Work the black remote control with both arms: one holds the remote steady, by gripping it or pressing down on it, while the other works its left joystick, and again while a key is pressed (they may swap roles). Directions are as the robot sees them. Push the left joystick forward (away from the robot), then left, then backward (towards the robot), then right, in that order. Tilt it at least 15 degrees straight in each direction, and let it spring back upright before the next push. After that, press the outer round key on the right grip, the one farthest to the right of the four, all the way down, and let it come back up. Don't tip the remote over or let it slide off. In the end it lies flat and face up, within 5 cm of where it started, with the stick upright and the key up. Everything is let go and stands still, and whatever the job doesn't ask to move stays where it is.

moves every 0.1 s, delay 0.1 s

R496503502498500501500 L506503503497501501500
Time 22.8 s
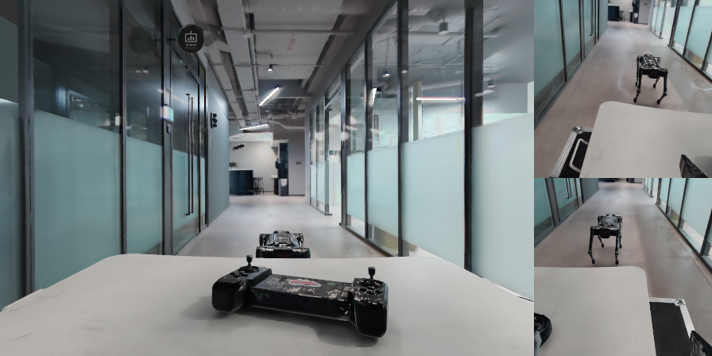C501 R576490316500511599600497500088 L431486319501503600600492500088

R491505503495500502500 L512506507494503501500
R486507505493502503500 L518508511491504502500
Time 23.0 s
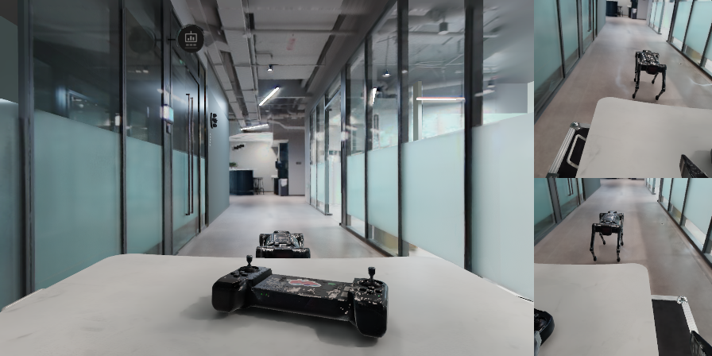C501 R574492316499516599600497502088 L434489320503509600600492497088

R484505507493503504500 L522506514491505502500
R482506508492504505500 L526507517489506502500
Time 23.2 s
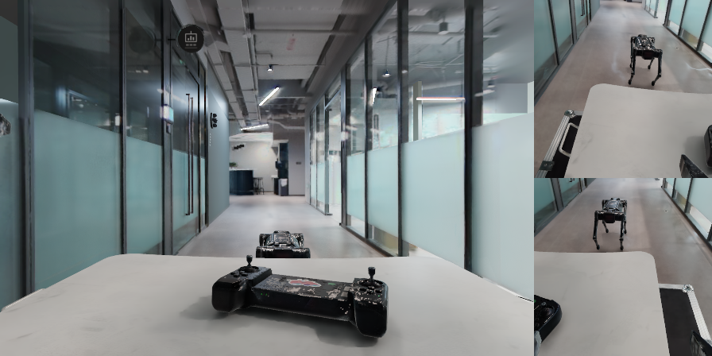C501 R570495317498523597600498502088 L438492322507517598600494494088

R481507509491504506500 L528508519488507502500
R487503507495503505500 L520503513492504501500
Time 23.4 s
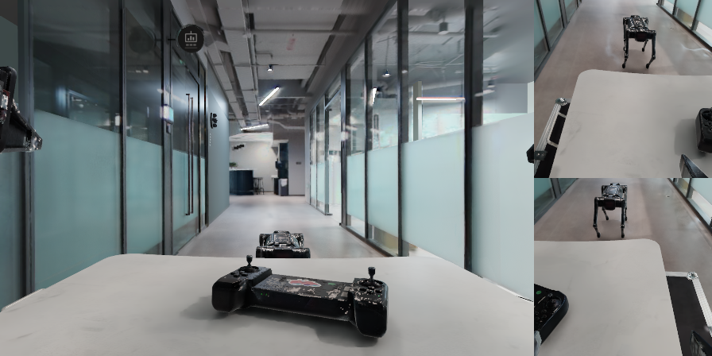C501 R566497319499530595600500501088 L443495326512527596599496489088

R487503507494503505500 L520505513492504500500
R482506509492503506500 L524509516489505501500
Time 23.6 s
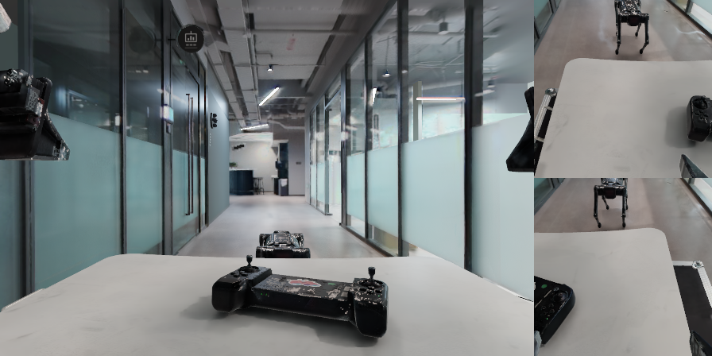C501 R564498319500534594600502499088 L447496328514532594599496487088

R483506508493503506500 L523509515489506501500
R483507507492503506500 L524508515489506501500
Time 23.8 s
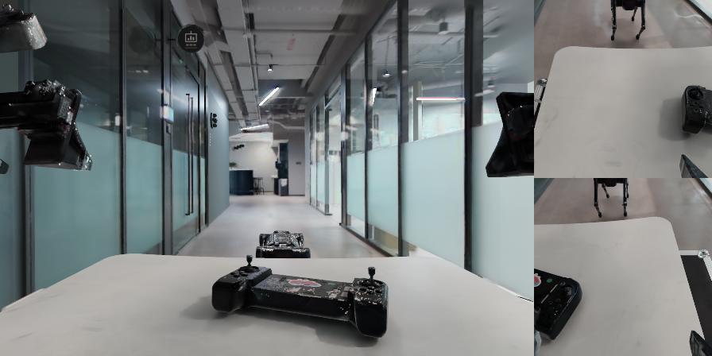C501 R560501321499541591600504499088 L451499331516540590599497484088

R480508509491503506500 L528512516487507501500
R482508507492502505500 L525512513488506501500
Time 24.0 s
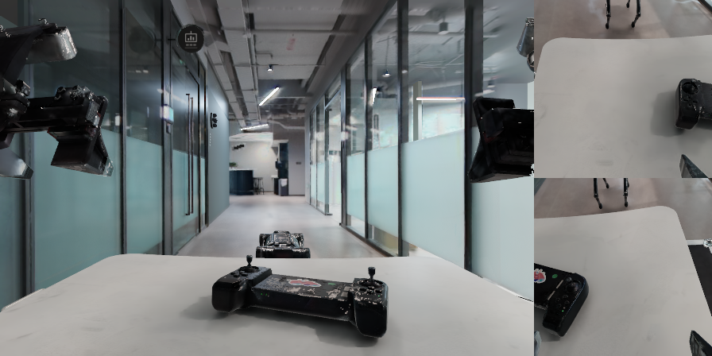C501 R556502323499546589600508498088 L456501334519548586598497480088

R483511506491503504500 L525512513487506501500
R481511507490503504500 L528514515486507502500
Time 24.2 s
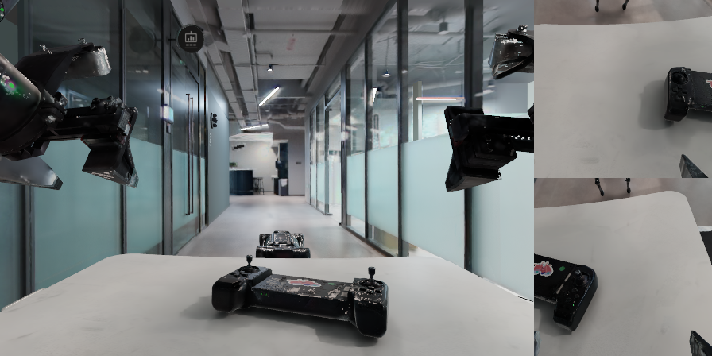C501 R552504323498551586599509496088 L460503336521555581597496477088

R483510506491503504500 L525512512488507501500
R483511506490503505500 L525513511487507502500
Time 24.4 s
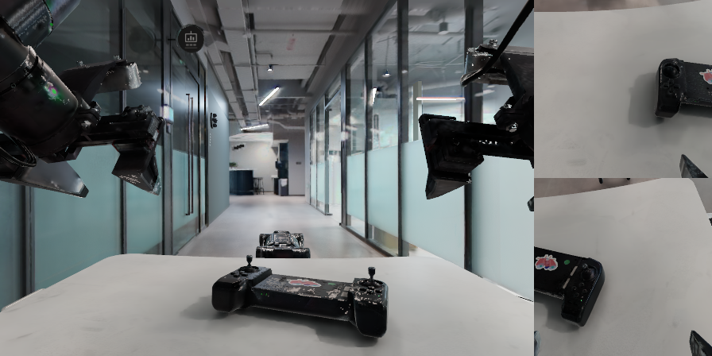C501 R549506325499556583599511494088 L466506339524562575596495473088

R480513507489502505500 L528514514485507502500
R481511505490501505500 L525513511487507501500
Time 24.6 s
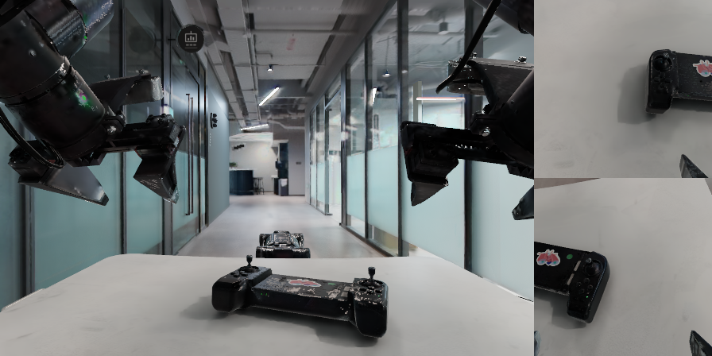C501 R545509326498562579599513492088 L471508342526568568595494470088

R481511504490501504500 L524514510486507502500
R479513506489502504500 L527515513485507502500
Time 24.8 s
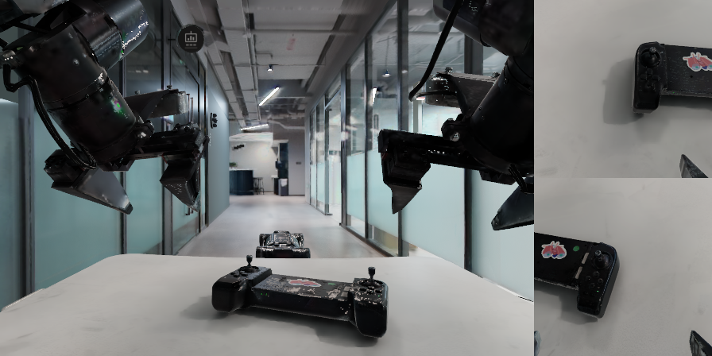C501 R542511327497566575598515491088 L475511344527574561594493467088

R482512505490501504500 L524513511487506502500
R482512504489501504500 L524514509486507502500
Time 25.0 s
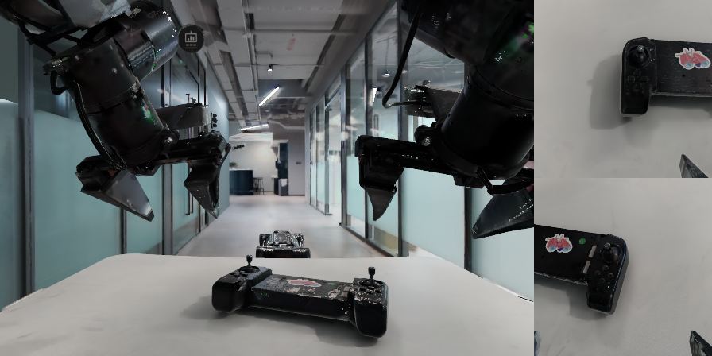C501 R538513329496571570598517489088 L480514347529579554593491464088

R482511505489502504500 L524514510486507502500
R482511504490502504500 L523513509487507502500
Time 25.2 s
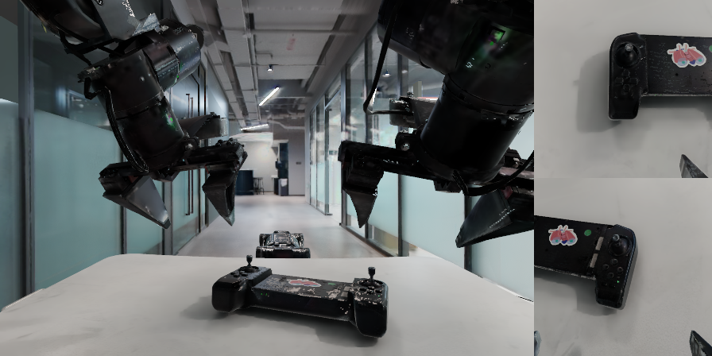C501 R534515330494576565597518487088 L485516350530584546592489461088

R490508501494501502500 L513508502491505501500
R492506500495501502500 L511506501493504501500
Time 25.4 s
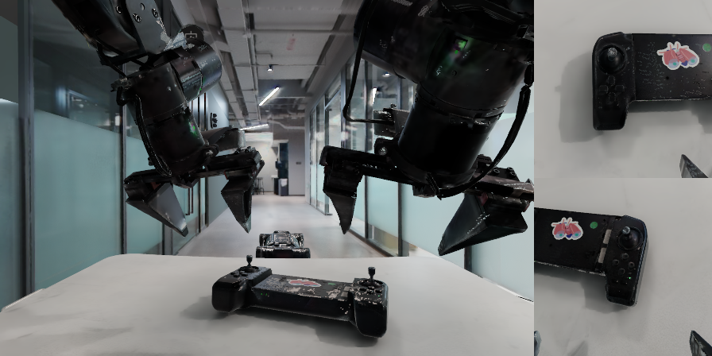C501 R532517331494578562597519486088 L488518351530587540590487459088

R492505502495501502500 L512506503493504501500
R491505502495501502500 L512506504493504501500
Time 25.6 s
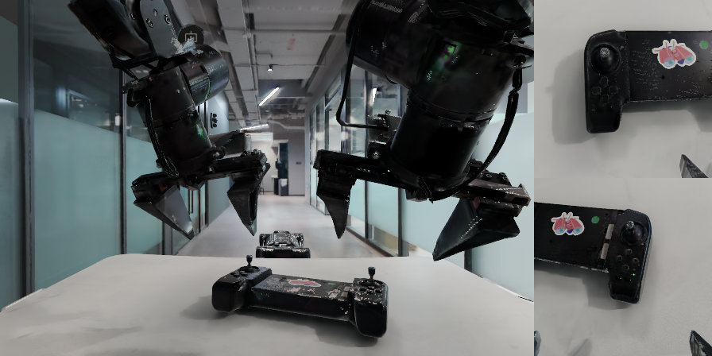C501 R530518331493580560597520485088 L490519353530588536590487458088

R493505501495501501500 L509505502493503501500
R495504501496501501500 L507503501495503501500
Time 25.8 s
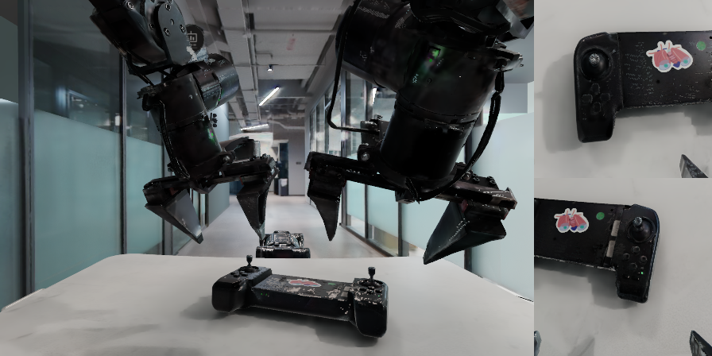C501 R529519331493581558597520484088 L492520354530590532589486457088

R495503500496500501500 L507503500495503500500
R495503500497500501500 L507503500495503500500
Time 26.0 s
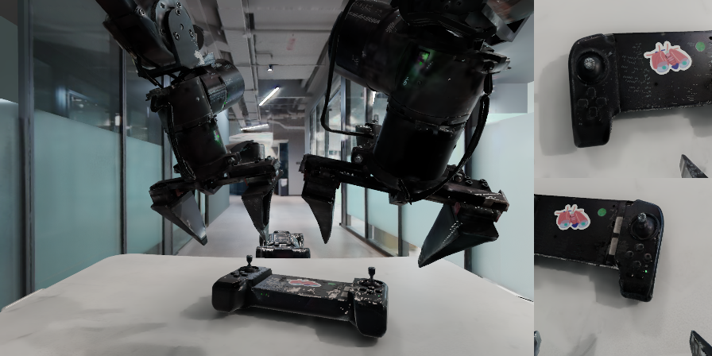C501 R528519332492583556596521483088 L493521354530591530589485456088

R496503501497501501500 L507503501496503500500
R496503501497501501500 L507503501496502501500
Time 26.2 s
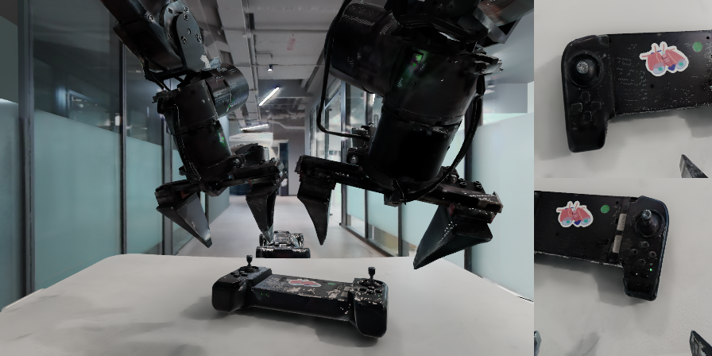C501 R527520332491583555596521483088 L494522355530591527588484456088

R498502500 L505501499497502500500
L502500497
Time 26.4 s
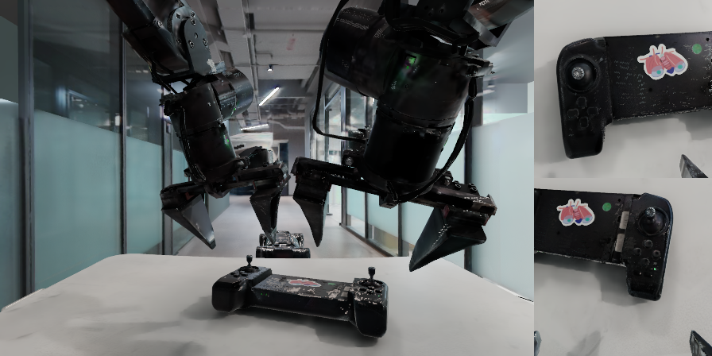C501 R526520332491584554596522483088 L495522355530592526588484455088

L500499498
hold
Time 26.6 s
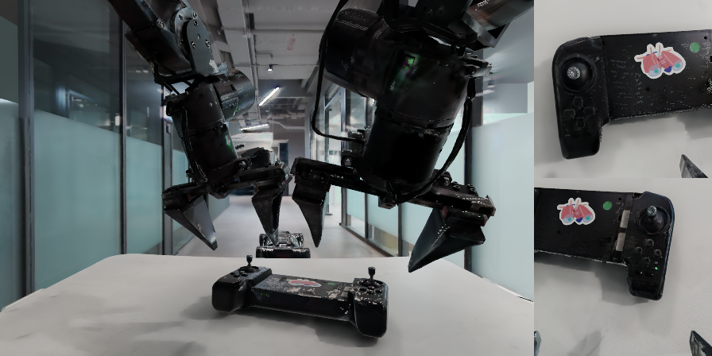C501 R526520332491584554596522482088 L495522355530592525588484455088

hold
L500499498
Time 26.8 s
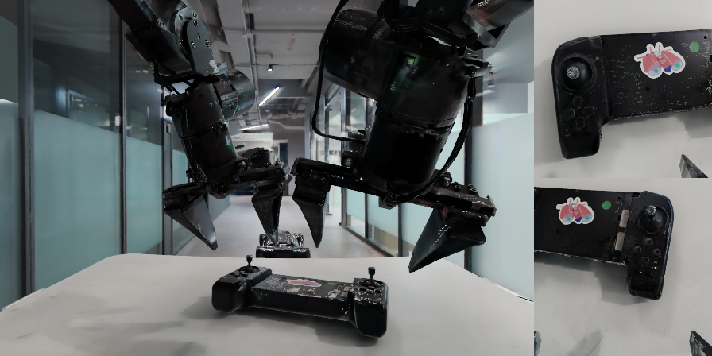C501 R526520332491584553596521482088 L495522355530592525588484455088

hold
hold
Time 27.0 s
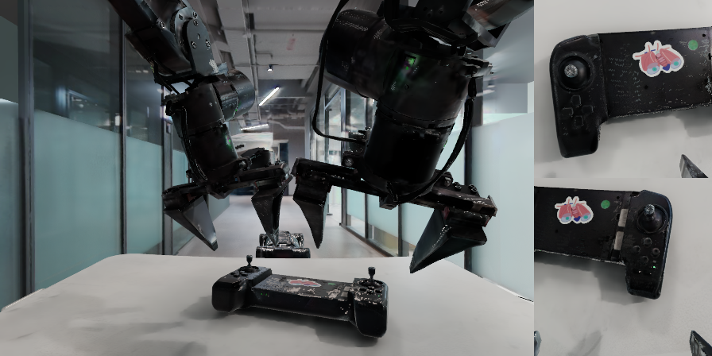C501 R526520332491584553596521482088 L495522355530592524588483455088

hold
hold
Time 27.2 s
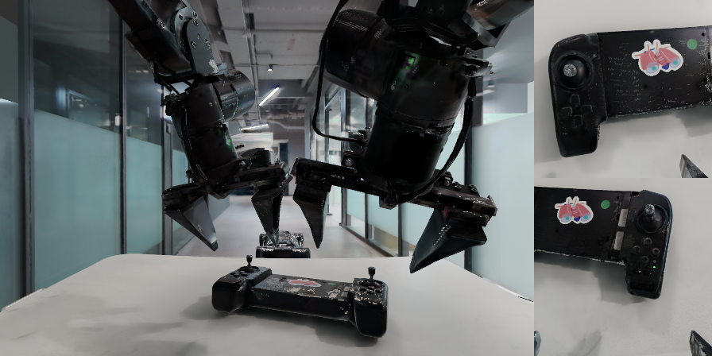C501 R526520332491584553596521482088 L495522354530592524587483455088

hold
R498501506500498501460 L500500503500499500460
R497502512501496502460 L500501506500498500460
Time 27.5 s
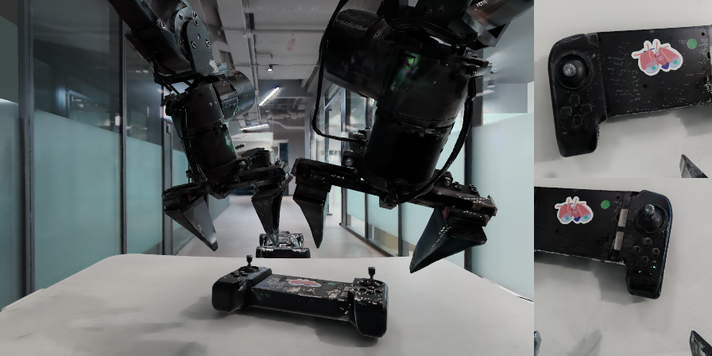C501 R526521332491585553596522482075 L495522354530592524587483455076

R494503521503493503460 L499504510499497501460
R492504527504491504460 L498508511498496501460
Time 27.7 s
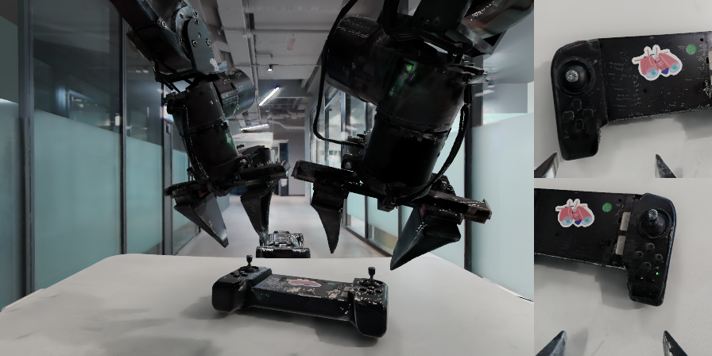C501 R526522336488584553596523484043 L496522356530592525588483455045

R490505529504489505460 L497509512498495501462
R489506529504488505472 L497509512498495501477
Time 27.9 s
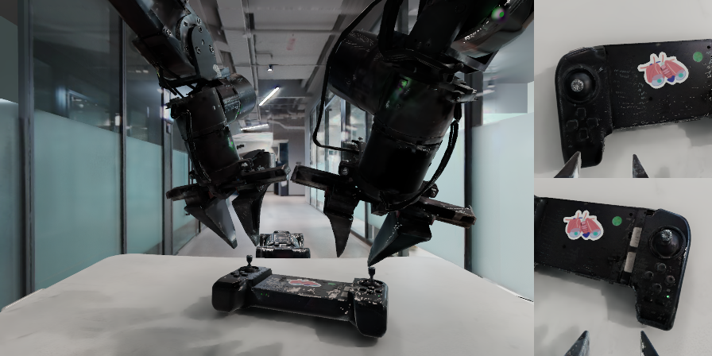C501 R525523341483583553596526490010 L495523359530592524589483457014

R489508528505488505490 L497509512499495501493
R489509528505488505500 L497510511499495502500
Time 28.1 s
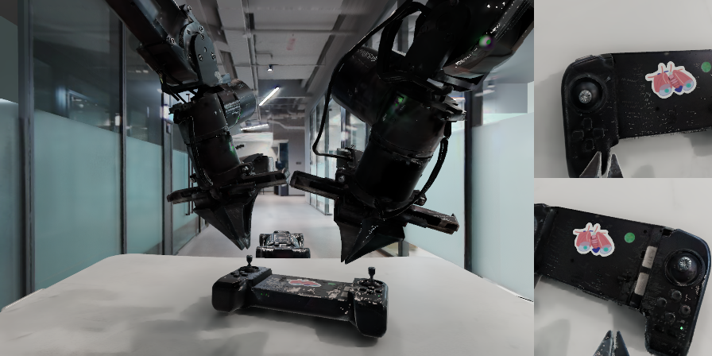C501 R523525346477581553596529497000 L495525361529593524590482459005

R490512526504491504500 L497511511499495502500
R491513524503494503500 L498512510499495501500
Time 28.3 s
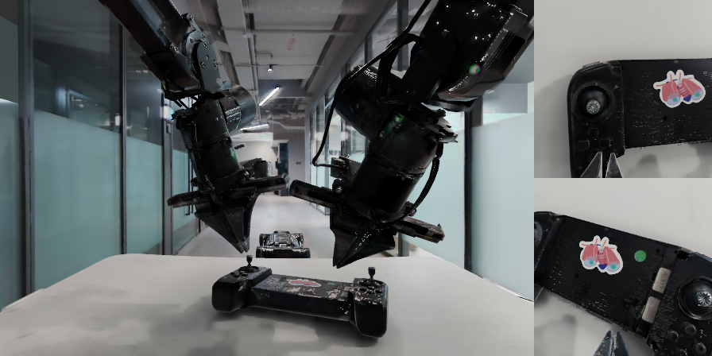C501 R522528351472580553595532502000 L495526363528593525591483462005

R493508514503496502500 L497509506499496501500
R495509509502497501500 L498508504
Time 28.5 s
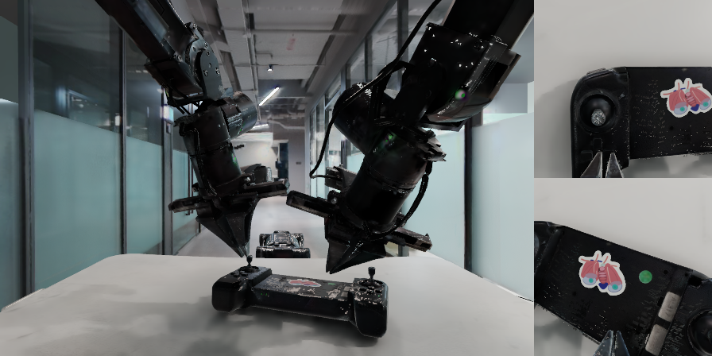C501 R521531354470580553594533504000 L495528364527593524592483464005

R496511507 L499507505
R497513506 L500509505
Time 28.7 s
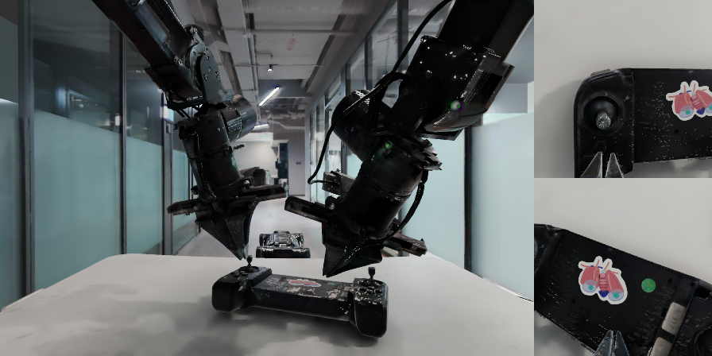C501 R520533355470579553594533505000 L495529364527593524592483464005

R498509505 L500508504
R498505503 L499504503
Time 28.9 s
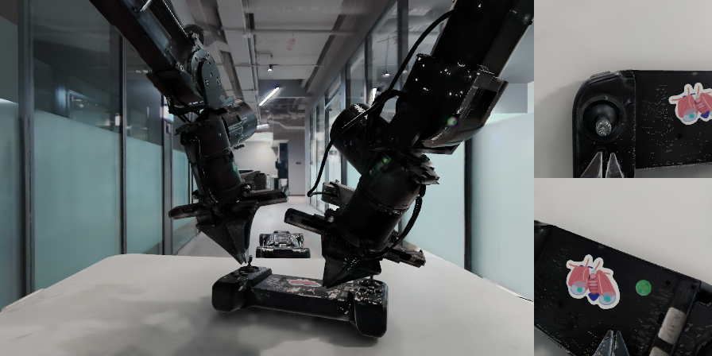C501 R520536355470580553594533505000 L495531364527593524592483464005

R500504500 L499502503
R501506496 L499502503
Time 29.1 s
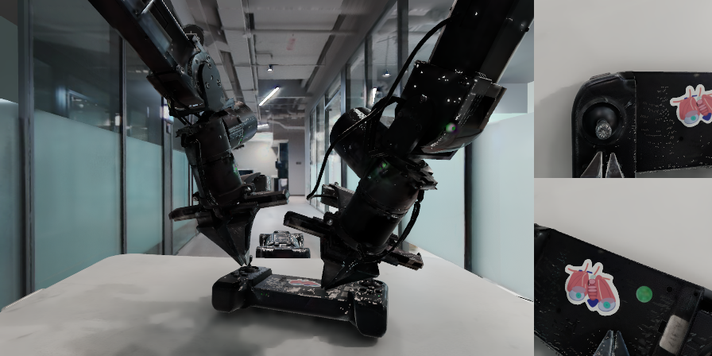C501 R520536356469578554594533505000 L495531365527593524592483464005

R502507494 L499502502
R503510492 L499502502
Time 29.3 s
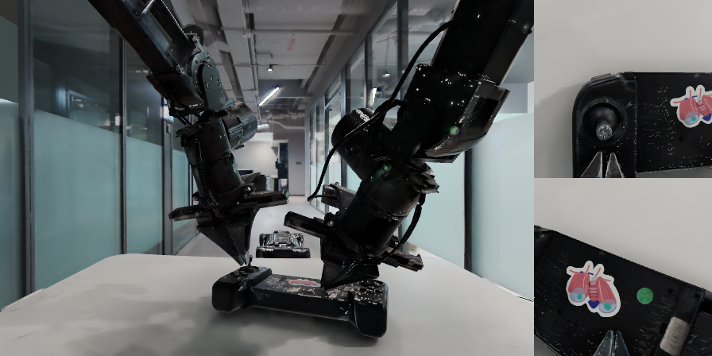C501 R520536356468577555594534506000 L495531365527593524592483464005

R504511491 L499501501
R504511492
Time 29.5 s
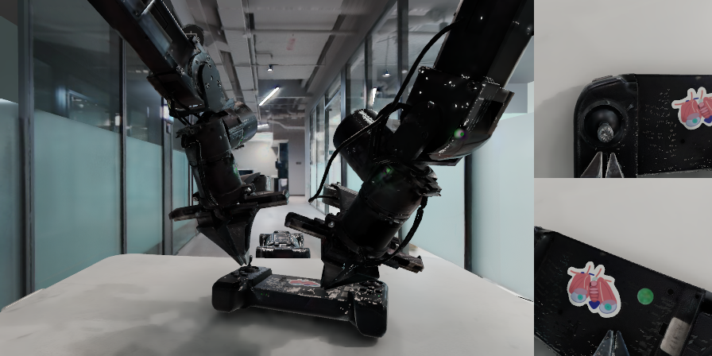C501 R520536356468576557594535507000 L495531365526593525592483465005

R504510492497499498500
R504510491497499498500
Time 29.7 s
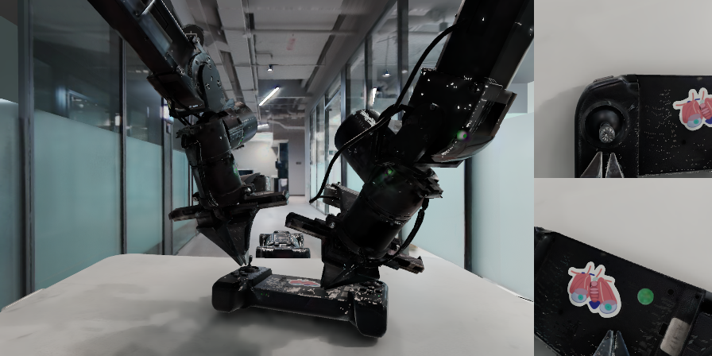C501 R520536356468576557593535507000 L495531365526593525592483465005

R504511491497499498500
R504511492496499498500
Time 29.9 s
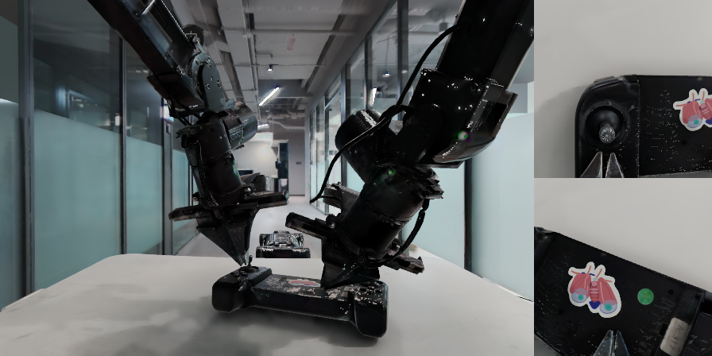C501 R520536356467575557593535507000 L495531365526593525592483465005

R504510492496499498500
R503509492496500498500
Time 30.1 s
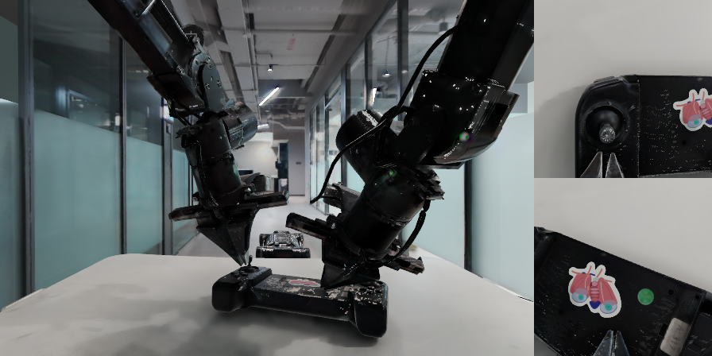C501 R520536356467575557593535507000 L495531365526593525592483465005

R503509493497500498500
R503509493497500498500
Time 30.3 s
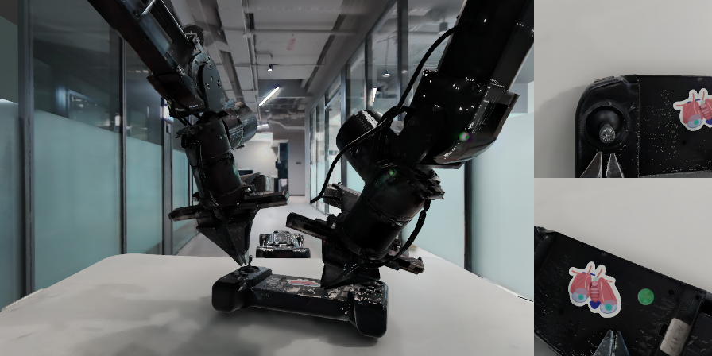C501 R520536356467575557593536507000 L495531365526593525592483465005

R502507494497500498500
R502507494497500498500
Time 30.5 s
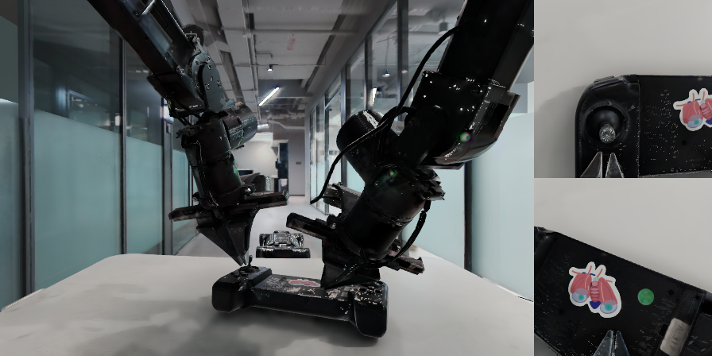C501 R520536356467575557593536507000 L494531365526593525592483465005

R502508493497500498500
R502507493497500498500
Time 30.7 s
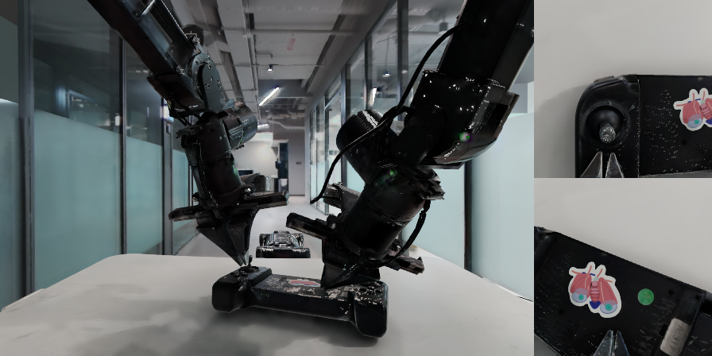C501 R520536356467575557593535507000 L494531365526593525592483465005

R502507494497500498500
R502507494497500499500
R502507494497500499500
R502507494497500499500
R503507494497500498500
R503507494497500498500
R504510492497500498500 L501500503
R504512491497500499500 L502500506
